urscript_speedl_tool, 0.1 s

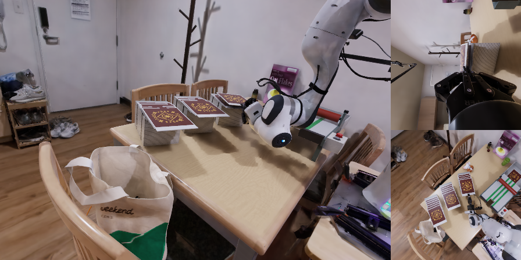R 279 285 958, -19 0 98, -1 100 0, 4. Camera 439, 7 42 90, 99 -15 0

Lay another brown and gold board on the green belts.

speedl(in_tool([0.000, 0.000, 0.000, 0.00, 0.00, 0.00]), a=5)
rq_move(255)
